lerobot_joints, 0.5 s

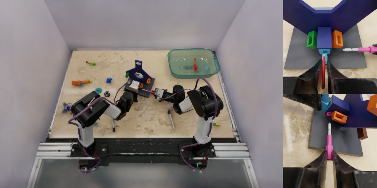R joints 21 112 32 63 -42 -44, 360 -66 45, 43 88 -22, 82 -27 51, 12. L joints -43 108 36 56 -23 -6, 368 48 50, 91 -31 -28, -32 -95 -1, 9. Camera -155 12 954, 48 0 -87, 0 -100 0
{"right_j1.pos": 20.5, "right_j2.pos": 111.6, "right_j3.pos": 32.2, "right_j4.pos": 62.6, "right_j5.pos": -41.9, "right_j6.pos": -43.6, "right_grip.pos": 14, "left_j1.pos": -43.2, "left_j2.pos": 108.5, "left_j3.pos": 35.7, "left_j4.pos": 55.9, "left_j5.pos": -23.4, "left_j6.pos": -6.0, "left_grip.pos": 10}

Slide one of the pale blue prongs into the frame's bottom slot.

{"right_j1.pos": 20.5, "right_j2.pos": 111.6, "right_j3.pos": 32.2, "right_j4.pos": 62.6, "right_j5.pos": -41.9, "right_j6.pos": -43.6, "right_grip.pos": 0, "left_j1.pos": -43.3, "left_j2.pos": 106.1, "left_j3.pos": 36.4, "left_j4.pos": 53.7, "left_j5.pos": -24.0, "left_j6.pos": -6.3, "left_grip.pos": 0}
